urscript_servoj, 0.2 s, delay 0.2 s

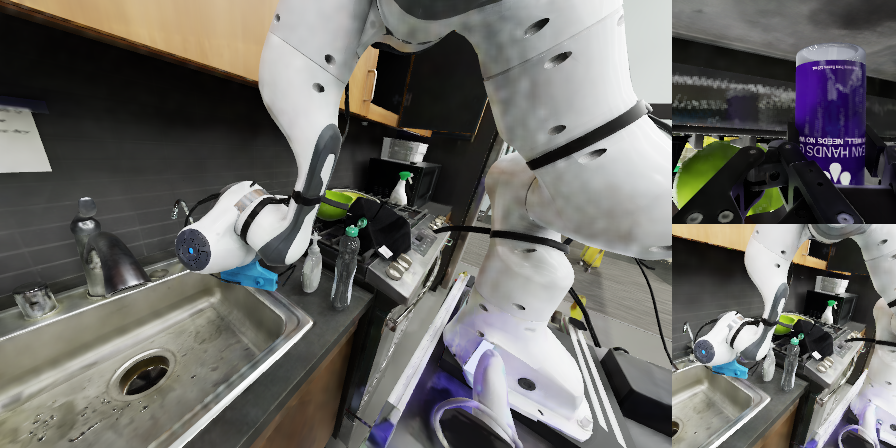R joints 40 37 -10 -118 -74 116 151, 564 76 54, 44 -80 -40, 87 49 -3, 47. Camera 73 444 382, 55 -74 -38, -77 -63 13
servoj([0.6895, 0.6544, -0.1753, -2.0673, -1.2970, 2.0318, 2.6331])
rq_move(118)

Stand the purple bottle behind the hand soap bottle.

servoj([0.7001, 0.7139, -0.1815, -2.0509, -1.2638, 1.9705, 2.7179])
rq_move(233)
